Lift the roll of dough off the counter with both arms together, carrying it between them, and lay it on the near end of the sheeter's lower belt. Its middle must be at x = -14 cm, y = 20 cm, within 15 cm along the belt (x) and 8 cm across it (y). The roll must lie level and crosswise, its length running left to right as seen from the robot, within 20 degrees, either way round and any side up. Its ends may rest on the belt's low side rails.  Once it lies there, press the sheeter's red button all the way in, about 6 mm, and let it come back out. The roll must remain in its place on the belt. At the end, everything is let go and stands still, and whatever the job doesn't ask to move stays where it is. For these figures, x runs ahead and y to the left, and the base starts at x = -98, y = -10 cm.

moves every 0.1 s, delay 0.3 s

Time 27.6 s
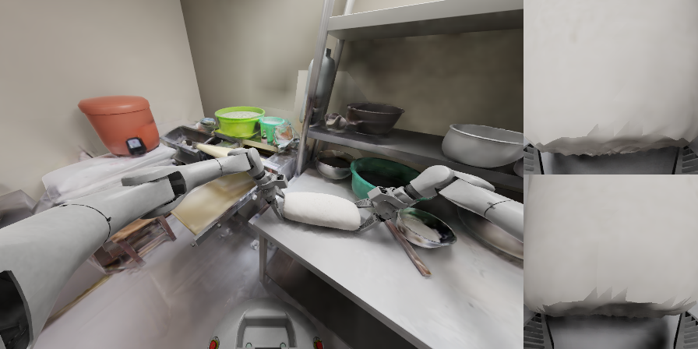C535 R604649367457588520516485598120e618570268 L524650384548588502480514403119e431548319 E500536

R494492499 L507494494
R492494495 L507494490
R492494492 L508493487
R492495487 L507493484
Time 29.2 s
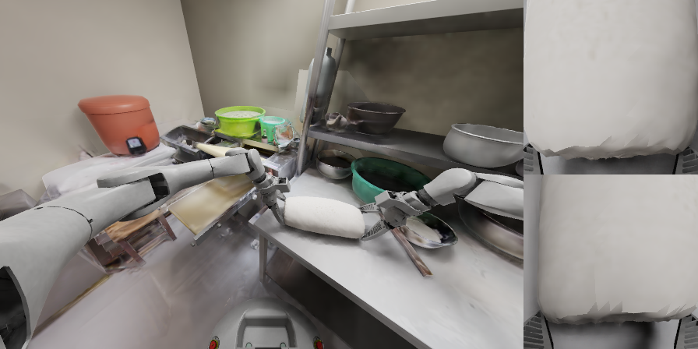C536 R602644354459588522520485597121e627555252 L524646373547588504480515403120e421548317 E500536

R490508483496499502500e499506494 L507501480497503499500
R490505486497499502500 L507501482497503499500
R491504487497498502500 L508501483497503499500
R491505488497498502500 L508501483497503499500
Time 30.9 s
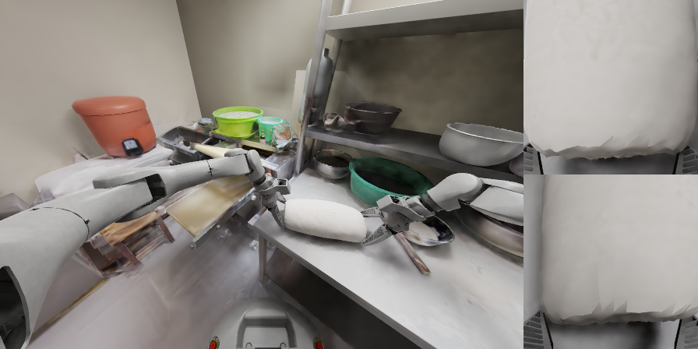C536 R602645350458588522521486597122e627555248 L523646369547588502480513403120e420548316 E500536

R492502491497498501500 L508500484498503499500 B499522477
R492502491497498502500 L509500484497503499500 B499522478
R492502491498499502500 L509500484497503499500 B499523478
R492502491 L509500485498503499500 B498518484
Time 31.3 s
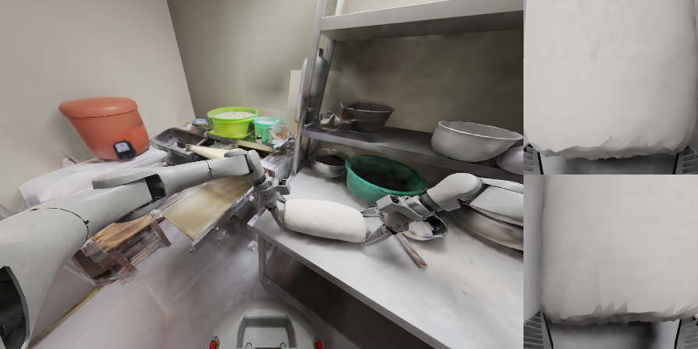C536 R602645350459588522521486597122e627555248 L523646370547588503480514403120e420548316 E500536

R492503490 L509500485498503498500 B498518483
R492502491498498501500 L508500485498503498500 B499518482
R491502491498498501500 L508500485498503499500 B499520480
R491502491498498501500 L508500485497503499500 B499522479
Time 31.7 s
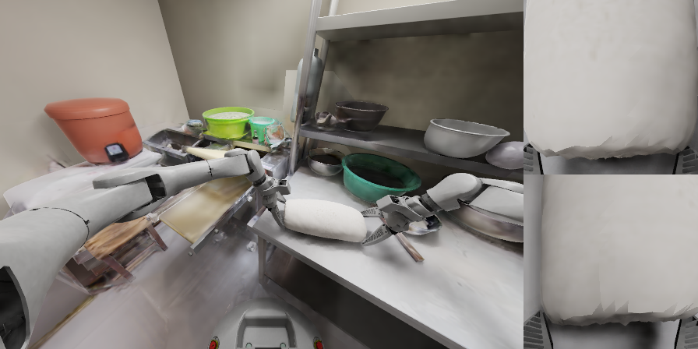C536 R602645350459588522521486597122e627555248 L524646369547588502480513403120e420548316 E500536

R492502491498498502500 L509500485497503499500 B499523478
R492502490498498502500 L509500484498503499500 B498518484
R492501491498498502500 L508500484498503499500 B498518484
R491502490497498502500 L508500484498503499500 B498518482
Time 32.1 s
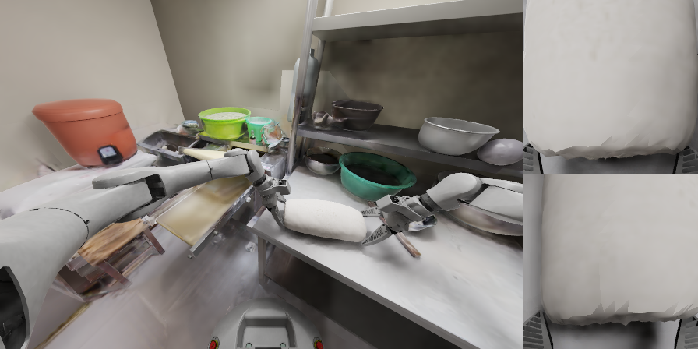C536 R602645350459588522521486597122e627555248 L523646370547588502480513403120e420548316 E500536

R491502490497498502500 L508500485498503499500 B499520480
R491501490498498502500 L508500485497503498500 B499522478
R491502490498499502500 L508500485498503498500 B498518484
R491503490498499502500 L508500485498503499500 B498518483
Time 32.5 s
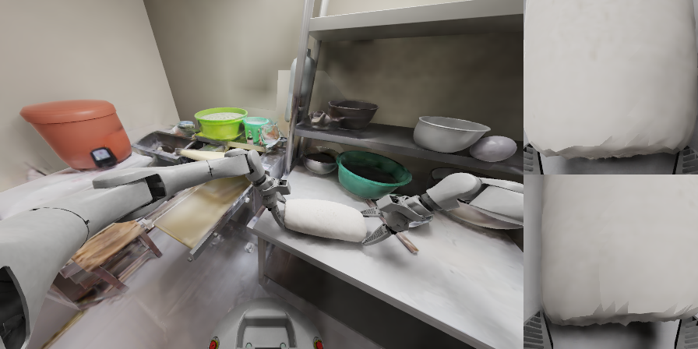C536 R602645350459588522521486597122e627555248 L524646369547588503480513403120e420548316 E500536

R491502490498498501500 L508500485497503499500 B498518482
R491502490497498502500 L508501485497503499500 B499520480
R491502490497498502500e499504499 L508501485498503499500 B499522479
R491501491498498502500 L509500484498503499500 B499523478
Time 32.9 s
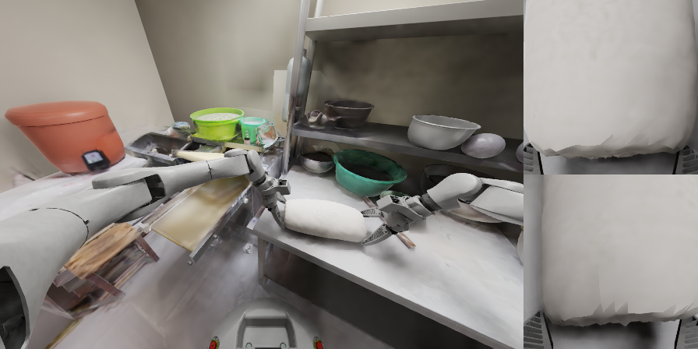C536 R602645350459588522521486597122e627555248 L524646369547588503480514403120e419548316 E500536

R491501491 L509500485498503499500 B498518484
R491502491 L508500485498503498500 B498518484
R491502491 L508500485498503498500 B498518483
R491501491 L508500485498503499500 B498520481
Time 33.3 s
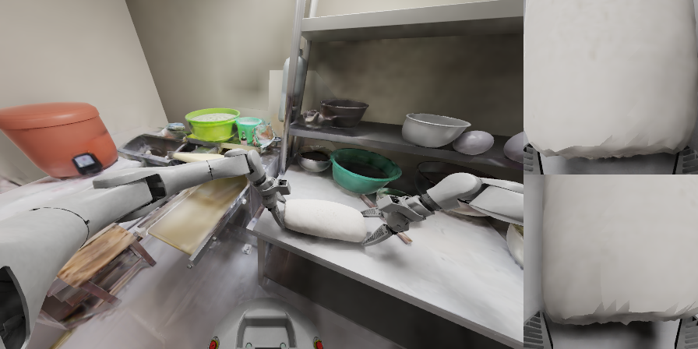C536 R602645350459589521521486597122e627555248 L524646369547588502480513403120e420548316 E500536

R491501492 L508500485497503499500 B498522479
R491502491 L508500485497503499500 B498518484
R491502491 L508500485498503499500 B498518483
R491502491 L508500485498503499500 B498518483
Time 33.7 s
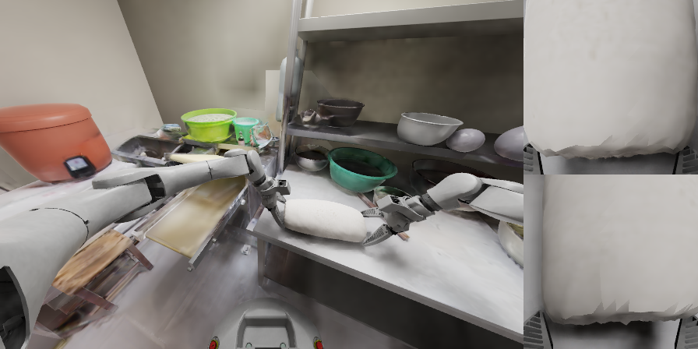C536 R602645350459588521521486597122e627555248 L524646369547588502480514403120e420548316 E500536

R491501491 L508500485498503499500 B498520481
R491501491 L508500485498503499500 B498522479
R491502491498498501500 L508500485498503499500 B498523478
R491502491498498501500 L508500485498503499500 B498518483
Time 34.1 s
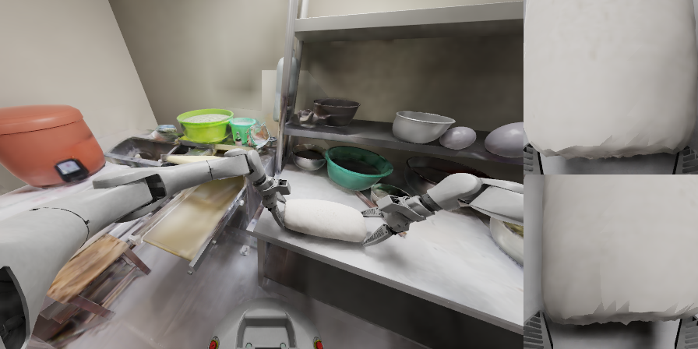C536 R602645350459588521521486597122e627555248 L524646369547588502480513403120e420548316 E500536

R491502491498499502500 L508500485498503499500 B498518483
R490502491498499502500 L508500485498503499500 B498518483
R490502491498498502500 L508500485498503499500 B498520481
R490502491498498502500 L508500485498503499500 B498522479
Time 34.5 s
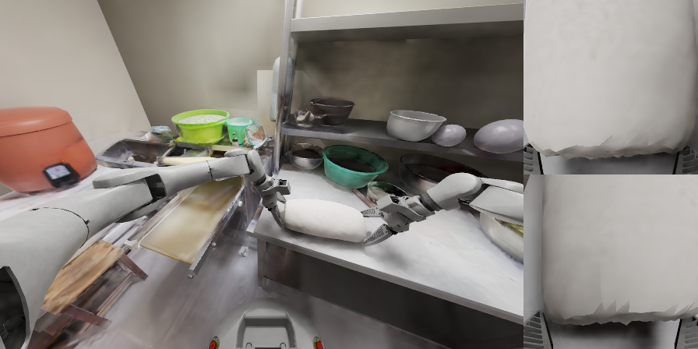C536 R602645350459589522521486597122e627555248 L524646369547588502480513403120e420548316 E500536

R490501491498498502500 L508500485497503499500 B498522478
R491502491498498502500 L508500485497503499500 B498523478
R491502491498498502500 L508500485498503499500 B498522478
R491501491498498502500 L508500484498503498500 B498522478
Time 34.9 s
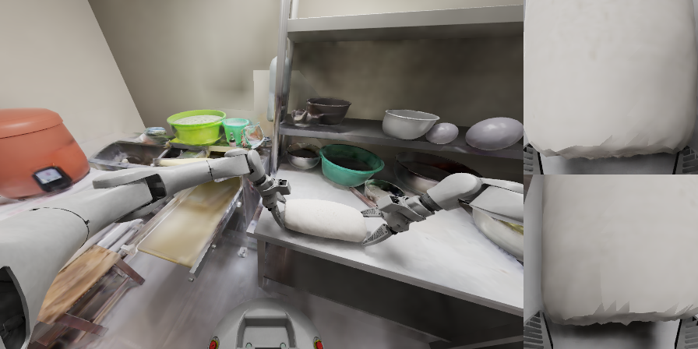C536 R602645350459589522521486597122e627555248 L524646369547588503480513403120e420548316 E500536

R490501490498498502500 L508500484498503498500 B498523478
R491502490497498502500 L508501485498503499500 B498523478
R491502490497498502500 L508500485497503499500 B498523478
R491501490498498502500 L508500485497503499500 B498523478
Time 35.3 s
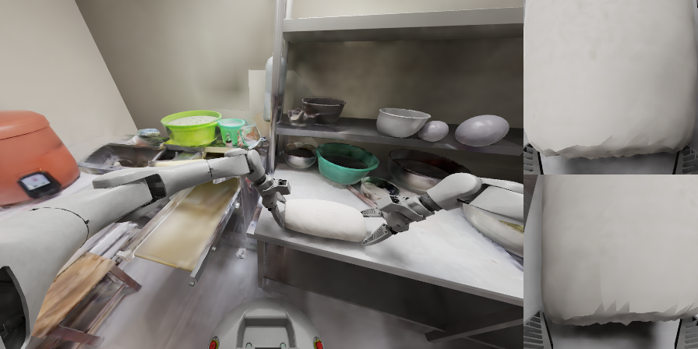C536 R602645350459588522521486597122e627555248 L524646369547588503480514403120e420548316 E500536

R490501490498498502500 L508500485498503499500 B498522478
R490502490498498502500 L508500485498503499500 B498522478
R490501491498498502500 L508500485498503499500 B498522478
R490501491498498502500 L508500485498503499500 B498522478
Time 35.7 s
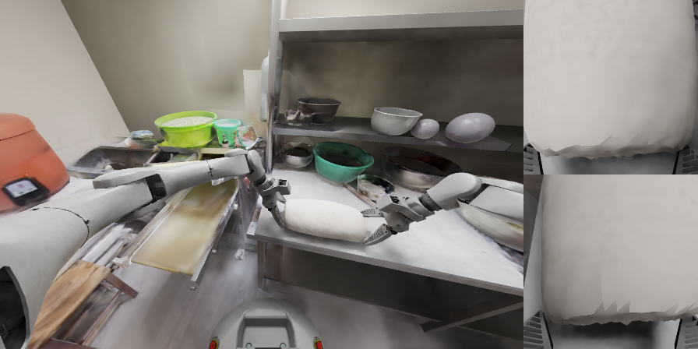C536 R602645350459589522521486597122e627555248 L524646369547588502480513403120e420548316 E500536

R490501491498498502500 L508500485498503499500 B498522478
R490501491498498502500 L508500486498503499500 B498522478
R490501491498498502500 L508500486498503499500 B498522478
R490501491498499502500 L508500485498503499500 B498522478
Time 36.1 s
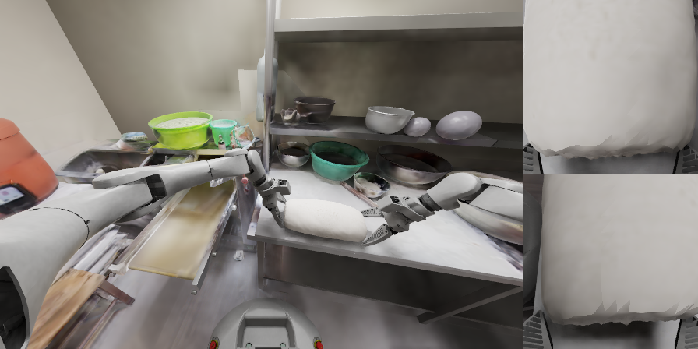C536 R602645350459589522521486597122e627555248 L524646369547588502480513403120e420548316 E500536

R490501491498499502500 L508500485498503498500 B498523478
R490502491498498502500 L508500485498503499500 B498523478
R490502491498498502500 L508500485498503499500 B498523479
R490501491498498502500 L508500485497503499500 B498522479
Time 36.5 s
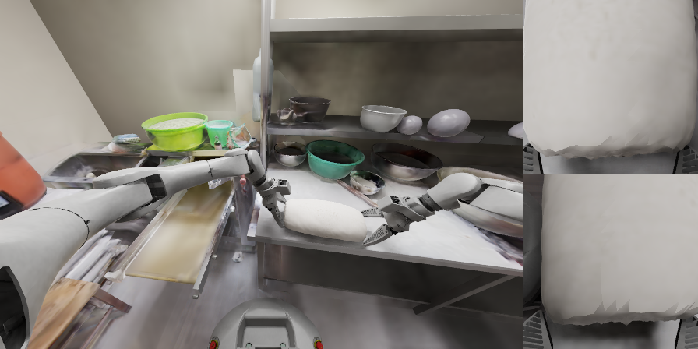C536 R602645350459589522521486597122e627555248 L524646369547588502480513403120e420548316 E500536

R491502490498498502500 L508500485497503499500 B498522479
R491502490498498502500 L508500485498503499500 B498522478
R490501490498498502500 L508500485498503499500 B498522478
R490501491498498502500 L508500485498503499500 B498522478
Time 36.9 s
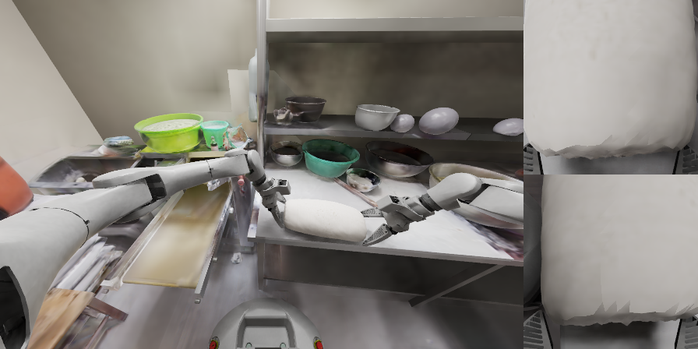C536 R602645350459589522521486597122e627555248 L524646369547588502480513403120e420548316 E500536

R490502491498498502500 L508501485498503498500 B498522478
R490502491498498502500 L508501485498503498500 B498522478
R490501491498498502500 L508500485498503499500 B498522479
R490502490498498502500 L508500485497503499500 B498522479
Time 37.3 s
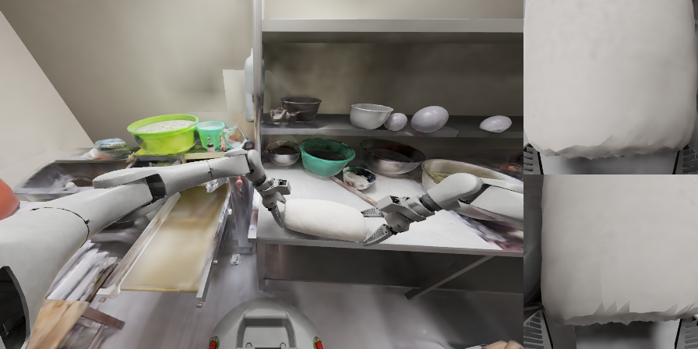C536 R602645350459588522521486597122e627555248 L524646369547588502480513403120e420548316 E500536

R490502490497498502500 L508500485497503499500 B498522478
R490502490497498502500 L508500485498503499500 B499522478
R490501491498498502500 L508500484498503499500 B499522478
R491501490498498502500 L508500485498503499500 B499522478
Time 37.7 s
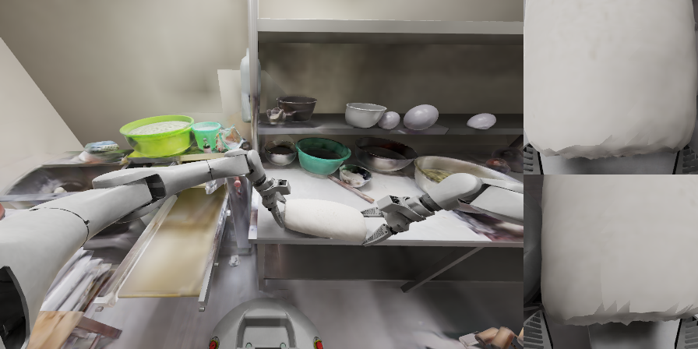C536 R602645350459588522521486597122e627555248 L524646369547588503480514403120e420548316 E500536

R491501490498498502500 L508500485498503499500 B500522478
R490501490498498502500 L508500485498503499500 B500522478
R490501491498498502500 L508500485498503499500 B501522478
R490501491498498502500 L508500485498503499500 B501522478
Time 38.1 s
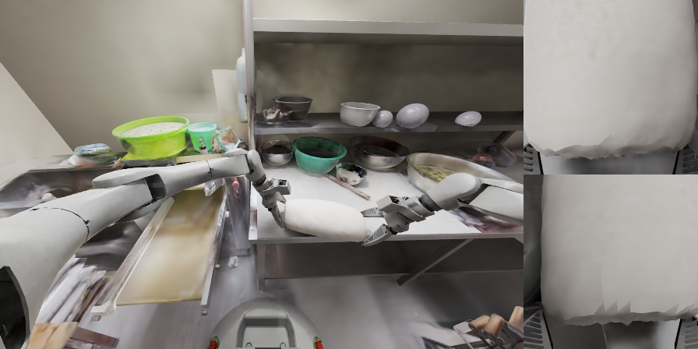C536 R602645350459589522521486597122e627555248 L524646369547588502480513403120e420548316 E500536

R490500492498498502500 L508500486498503499500 B502522478
R490501491498498502500 L508500485498503499500 B502523479
R490501491498498502500 L508501484497503499500 B501518484
R490501490498498502500 L508501484497503499500 B501513490
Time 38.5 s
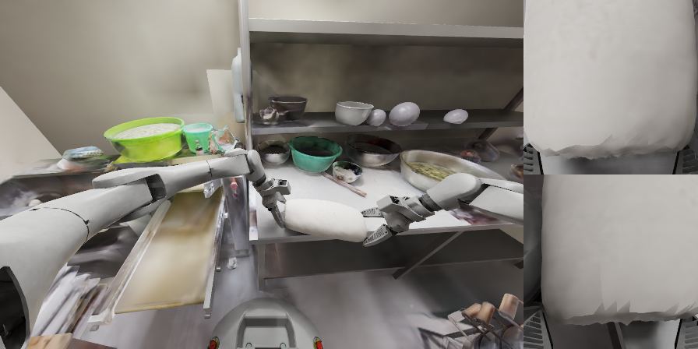C536 R602645350459589522521486597122e627555248 L524646369547588502480514403120e420548316 E500536

R490501490498498502500 L507501484497503499500 B500508494
R489502490498498502500 L507501484497503499500
R489502490498498502500 L507502484497503499500
R489501490498498502500 L506502484497503499500
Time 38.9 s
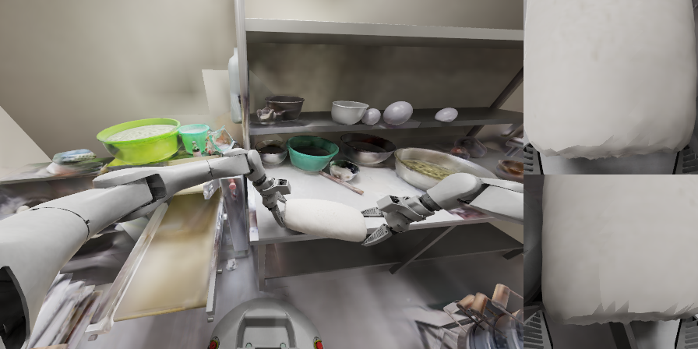C536 R602645350459589522521486597122e627555248 L524645370547588503480514403120e420548316 E500536

R489501490497498502500 L506502484497503499500
R489502490497498502500e499505499 L506502484497502499500
R489501491498498503500e499505499 L506502484497502499500
R489502490498498503500 L507502484497502499500
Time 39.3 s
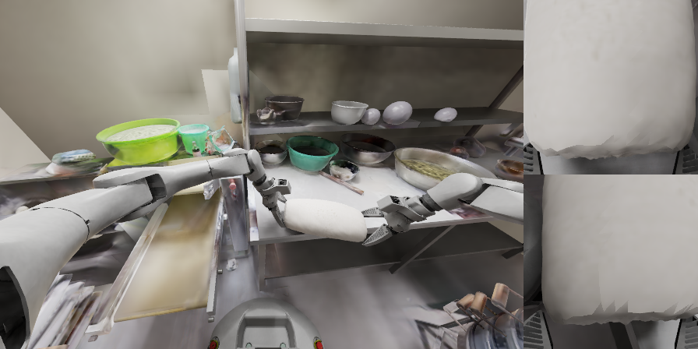C536 R603645350459589522521486597122e627554248 L524645370547588503479514403120e420548316 E500536

R489502490498498502500 L507502484497503499500
R489502490498498502500 L507502484497503499500
R489502490498498502500 L507502484497503499500
R489502490498498502500 L507502484498502499500
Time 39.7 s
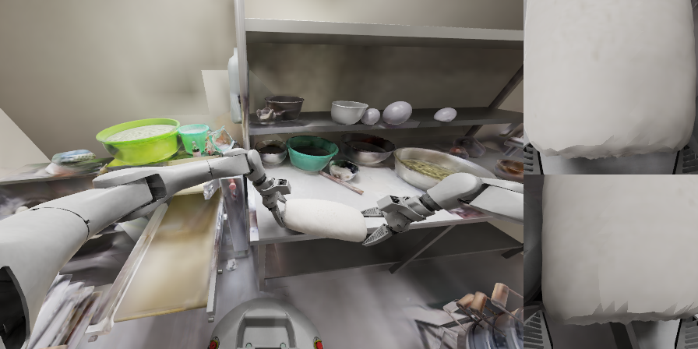C536 R602645350459589522521486597122e627555248 L524645370547588503480514403120e420548316 E500536

R489502490497498502500 L507502484498502499500
R489502491497498502500 L506502484497503499500
R489501491498498502500 L507502485497503499500
R489501490498498503500 L507502485497503499500
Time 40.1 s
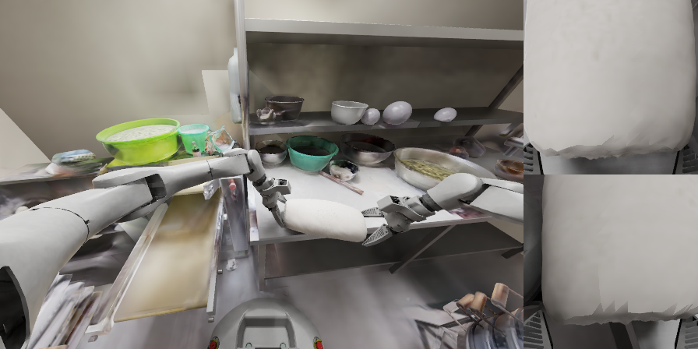C536 R602645350459589522521486597122e627555248 L524645370547588503480514403120e420548316 E500536

R489502490498498503500 L507502485497503499500
R489501491498498502500 L507502485497503499500
R489501491498498502500 L507501485498502499500
R489501491498498502500 L507501485498502499500
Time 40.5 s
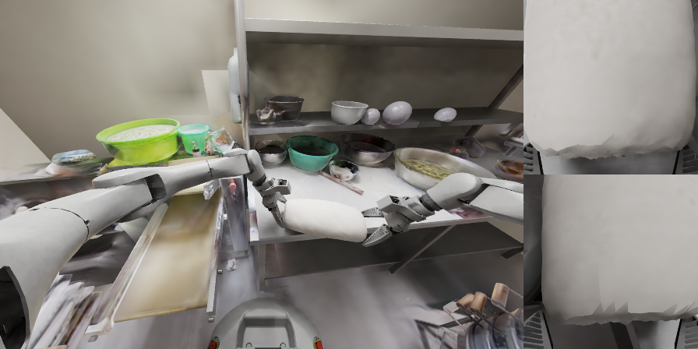C536 R602645350459589522521486597122e627555248 L524645369547588503479514403120e420548316 E500536

R489501491498498502500 L507502485497503499500
R489501491498498502500 L507502486497503499500
R489501491498498502500 L507502486498502499500
R489501492498498502500 L507501485498502499500
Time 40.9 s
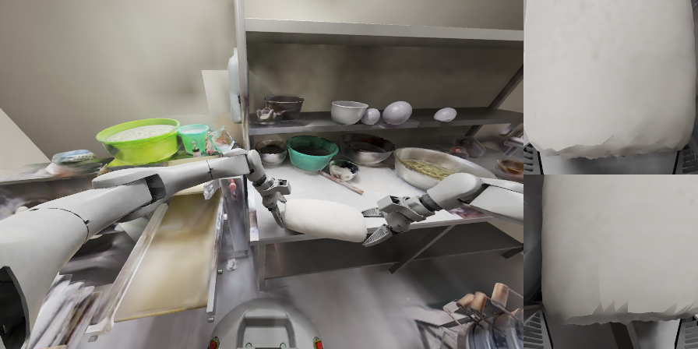C536 R602645350459589522521486597122e627555248 L524645369547588503479514403120e420548316 E500536

R489501492498498503500 L507501485498503499500
R489501492498498503500 L507501486497503499500
R489501492498499502500 L507501486497503499500
R489501491498499502500 L507501486498502499500
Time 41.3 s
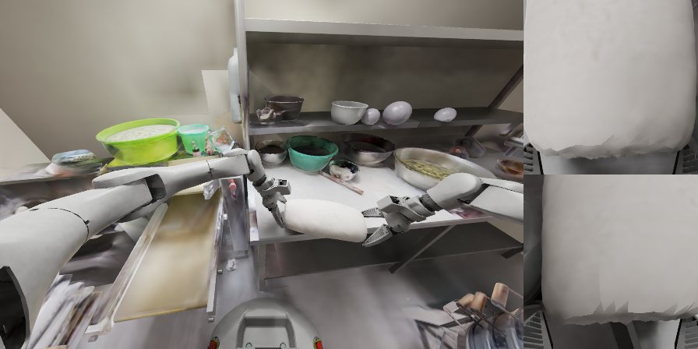C536 R602645350459589521521486597122e627555248 L524645369547588503480514403120e420548316 E500536

R489501491498498502500 L507501486498502499500
R489501491498498502500 L507501486498503499500
R489501492498498502500 L507502486498503499500
R489501492498498502500 L507502486498503499500
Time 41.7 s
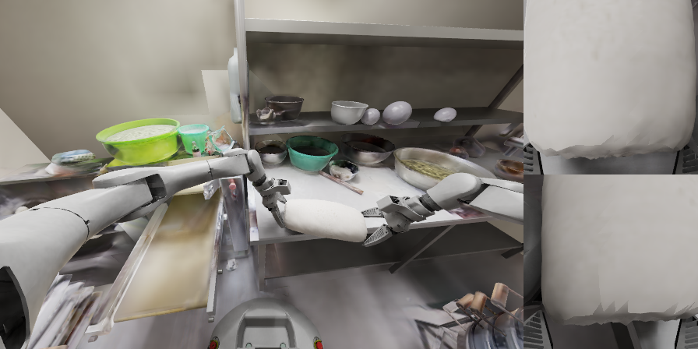C536 R602645350459589521521486597122e627555248 L524645369547588502480513403120e420548316 E500536

R498502499498497502500 L502503492498501499500
R506503506498495503500 L497505497498500499500
R508497512500496504500e488533520 L493507501497500497500
R509490525504501505500 L489509504497499497500
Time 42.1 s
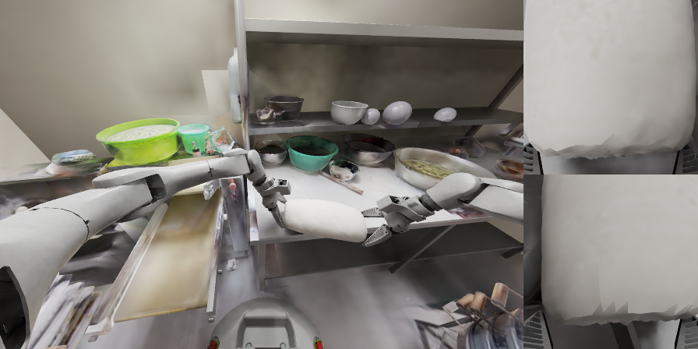C536 R603646349459589521521487597122e627556249 L524646369547588502479513403120e420548316 E500536

R504499510501502509500 L491508503495498493500
R499501504500503513500 L497506501494497489500
R496500505500503515500 L498508499493497488500
R496498505500503515500 L499509498493497488500
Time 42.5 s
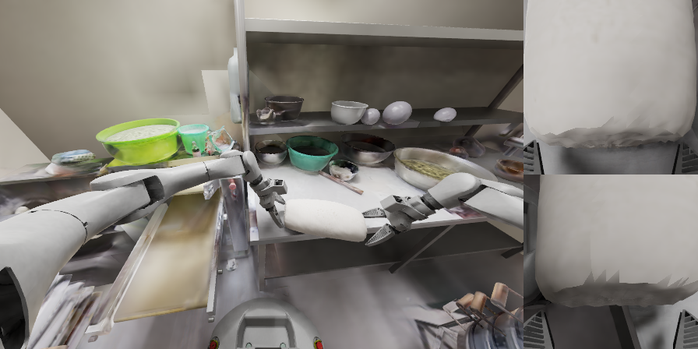C536 R607648351454587517518491598120e623565255 L522647370551586499480511403119e418549315 E500536

R504487514503503511500 L498508499494497490500
R507483518504503509500 L498508498495498492500
R507484517504502505500 L499505498497499495500
R507485517504502501500 L500504498
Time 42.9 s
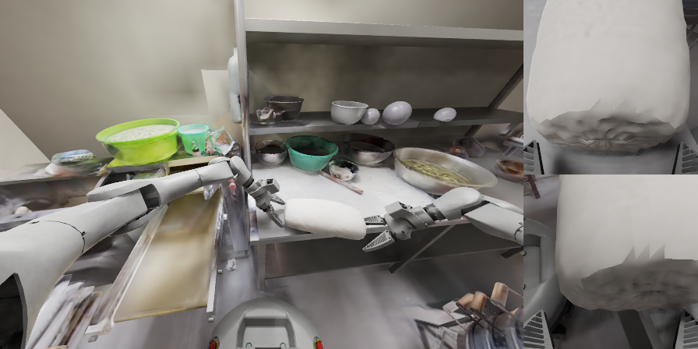C536 R604653347438577515522499597120e621569262 L523648371565576494485505401119e416554312 E500536

R502487514503501500500 L501502498
R500495505 L500501498
L500501498
L500501498
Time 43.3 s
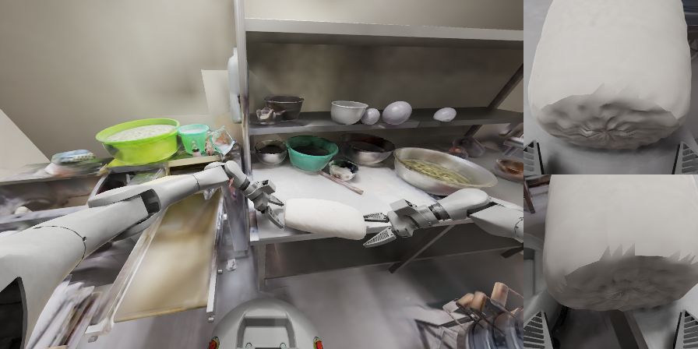C536 R605650351434573518525498597120e621565267 L522649371569572493487503401119e416557311 E500536

hold
hold
hold
hold
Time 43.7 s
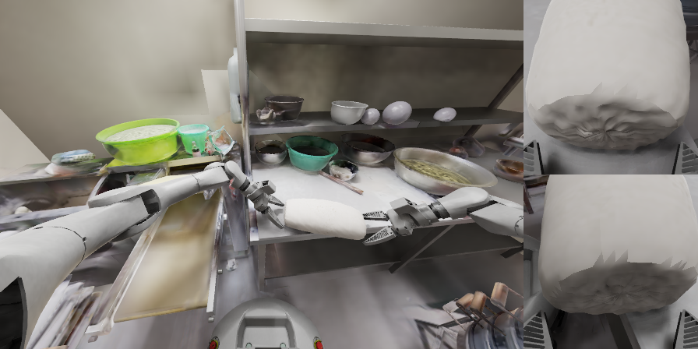C536 R605649352434573519525497597120e621565267 L522649370569572493487502401119e416557311 E500536

R504499494 L505500498501501500500 B502501506
R509499489500502500500 L511500496501502500500 B503502511
R512500485500503500500 L514501494500503501500 B504502516
R511501485500503500500 L513501495500503501500 B506502518
R511501484 L512500496500503501500 B506502519
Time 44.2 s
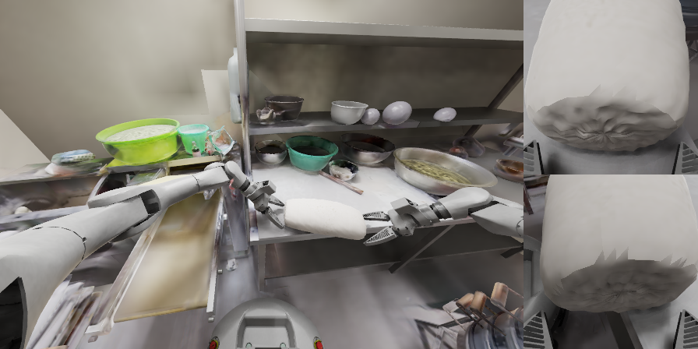C536 R606649352434573519525498597120e621564267 L522649370570571493487503401119e416557311 E500536

R511501484501502500500 L512500495501503501500 B507502519
R511500484501503500500 L513500495501503501500 B507502520
R511501483 L513500495501503501500 B507503520
R511501483500502500500 L513500495501503500500 B507503520
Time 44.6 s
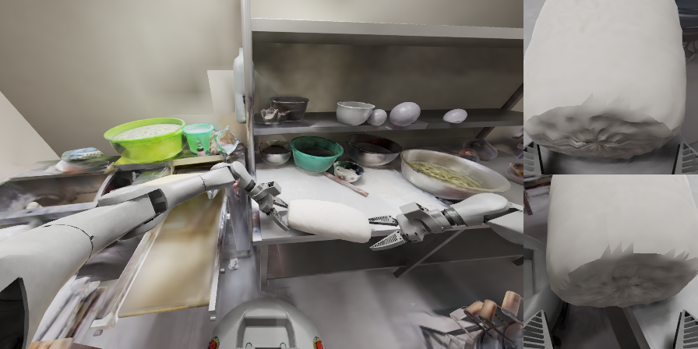C536 R611649346435573522530498595120e624562261 L529649367569571489483502402119e420557313 E500536

R511501483500503500500 L512500495501503500500 B507503519
R511500483 L512501495500503501500 B507502519
R510500483500502500500 L512501494500504501500 B507502519
R510500484500503500500 L513500495501504501500 B507502519
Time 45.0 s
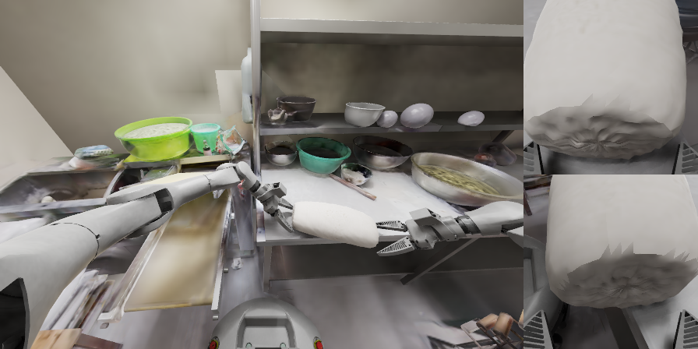C536 R615649340436572525533497594120e626559255 L534649365569571487479503402119e423557314 E500536

R510501483 L512500495501503501500 B508502519
R505501489 L507499498 B506502514
R502502493 L502500500 B505502509
R501502495
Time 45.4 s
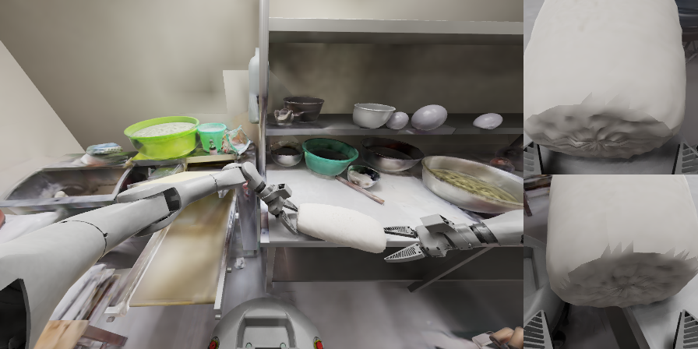C536 R619649335436572527537498593120e627557251 L539649362568571484475502403119e427557315 E500536

R501503494 L499501501
R500503495 L499501501
R500502496 L499501501
hold
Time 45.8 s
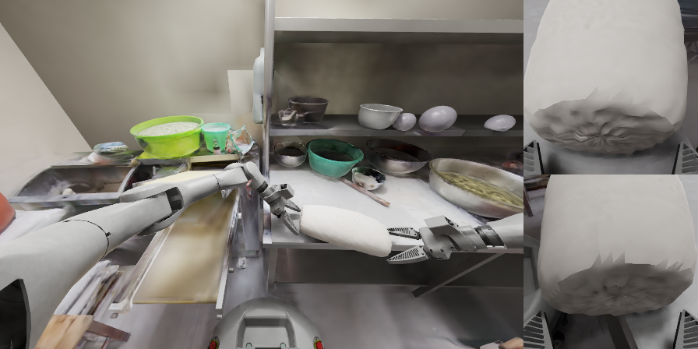C536 R620648334436572528537497593120e627557249 L540649361568571483474502403119e428557315 E500536

hold
hold
hold
hold
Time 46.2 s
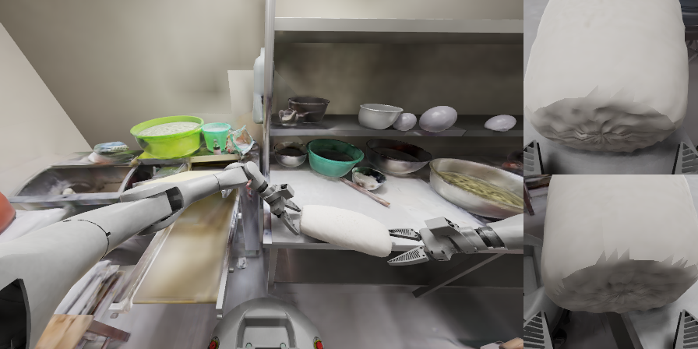C536 R620649333437572527537497593120e627557249 L540649362568572484474502403119e428557316 E500536

hold
R498501502 L501502501
R496503504 L503504502
R495504505 L505504501
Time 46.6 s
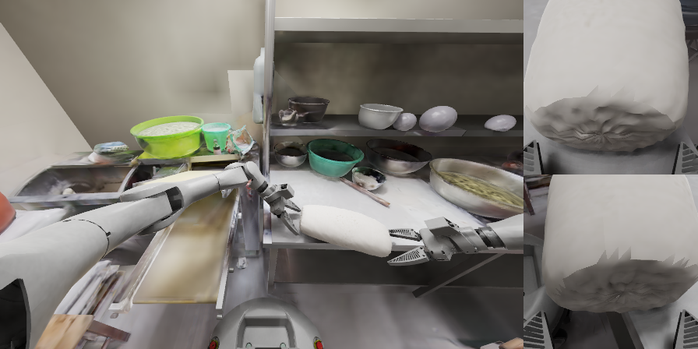C536 R620649332437572527537498593120e627558249 L540649362568572484474502403119e429557316 E500536

R493504506 L506504501501500500500
R493502506 L507504500
R493502505 L507503498
R492501505 L508502497
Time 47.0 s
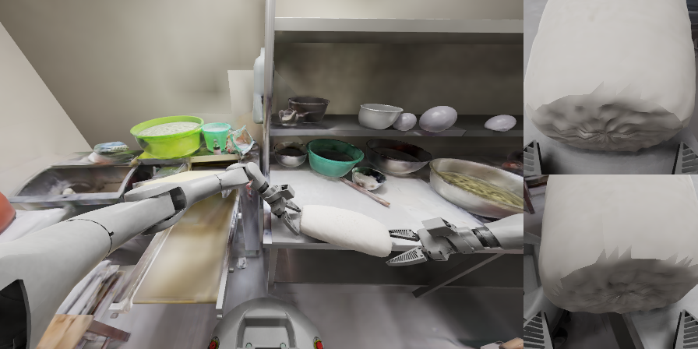C536 R619650333437573527537498593120e627558249 L541651362567572484474502403119e430557316 E500536

R491499505 L508502496
R495499502 L506502497
R498500500 L502502498e502497501
L502501498
